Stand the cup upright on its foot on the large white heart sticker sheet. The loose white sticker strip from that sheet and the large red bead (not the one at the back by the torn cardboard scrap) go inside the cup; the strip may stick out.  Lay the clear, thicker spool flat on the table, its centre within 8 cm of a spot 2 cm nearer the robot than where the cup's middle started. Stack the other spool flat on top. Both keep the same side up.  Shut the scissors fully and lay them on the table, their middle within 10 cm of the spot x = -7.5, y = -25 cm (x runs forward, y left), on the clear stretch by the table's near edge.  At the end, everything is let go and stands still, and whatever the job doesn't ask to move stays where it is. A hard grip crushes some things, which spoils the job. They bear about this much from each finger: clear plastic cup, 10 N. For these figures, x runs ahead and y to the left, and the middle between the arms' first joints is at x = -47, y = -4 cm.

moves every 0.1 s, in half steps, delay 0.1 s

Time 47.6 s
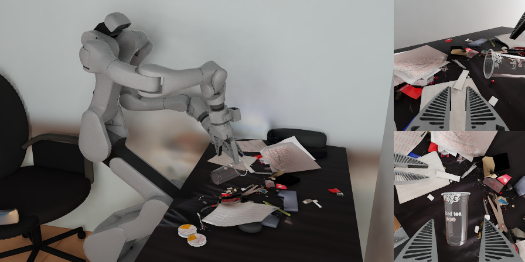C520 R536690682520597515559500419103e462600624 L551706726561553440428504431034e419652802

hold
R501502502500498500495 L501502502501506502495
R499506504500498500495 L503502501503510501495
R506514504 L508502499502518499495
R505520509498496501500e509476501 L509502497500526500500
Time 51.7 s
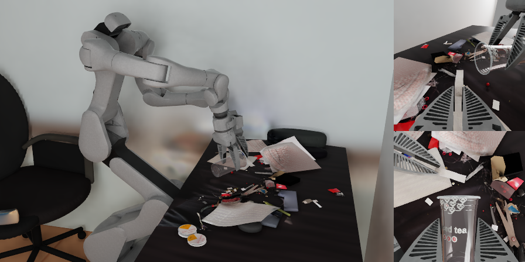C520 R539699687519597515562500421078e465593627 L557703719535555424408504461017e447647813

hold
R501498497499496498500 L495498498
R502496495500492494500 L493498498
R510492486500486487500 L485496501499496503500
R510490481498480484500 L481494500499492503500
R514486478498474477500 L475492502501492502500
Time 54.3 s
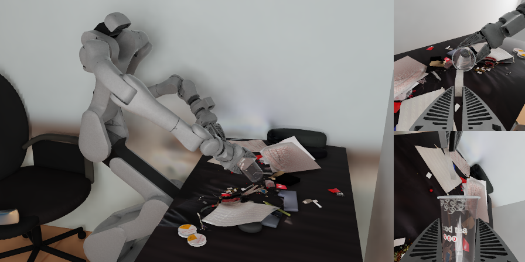C520 R556692676552554566564424512078e440605608 L531685714550556434420500440017e418649810

R503508503499488492500 L490488482
R501504502501494496500 L506496470501498502500
R499504503 L523502458
L538510451
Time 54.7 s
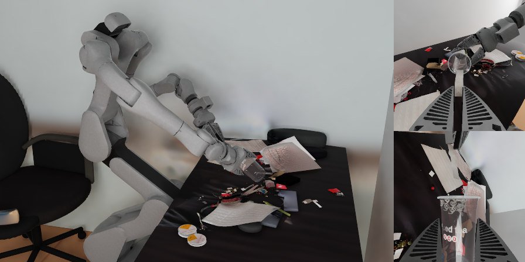C520 R556692676550552569559421516078e443609612 L530683708550556434420499439017e420650807

L545516448
L540514458
L542514456
L541518454
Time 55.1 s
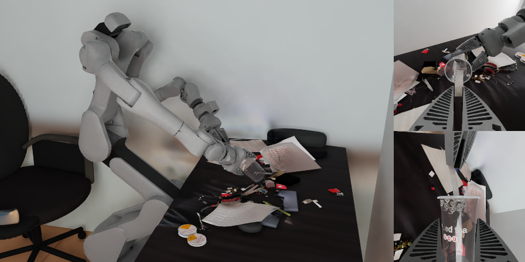C520 R556693676550552569559421516078e443609612 L536686698550556434421499439017e429654800

L540514456
L527506474
L522504477
L522508477
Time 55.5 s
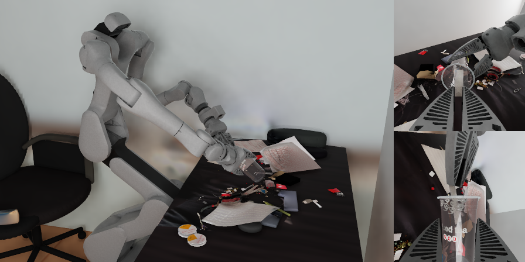C520 R556693676550552569559421516078e443609612 L542688691550556434421499439017e436656794

L522508477
L519506483e507504476
L514504486e503504480
L507502485
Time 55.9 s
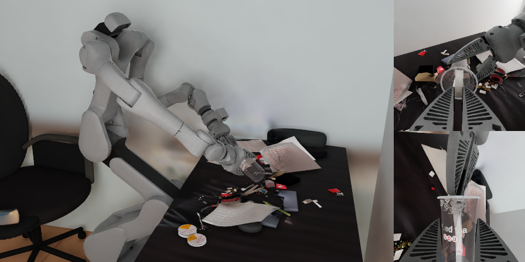C520 R556693676550552569559421516078e443609612 L546690687550556435421500439017e439657791

L507504489
L509504490
L509504490
L510502492
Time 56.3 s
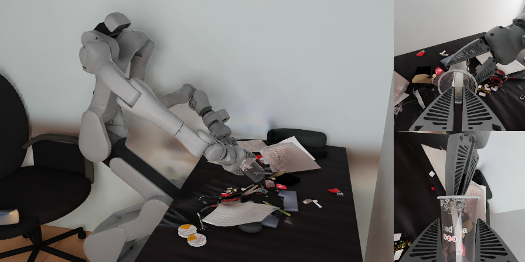C520 R556693676550552569559421516078e443609612 L547691685550556434421499439017e440657788

L510502492
L507502495
L504502499
hold
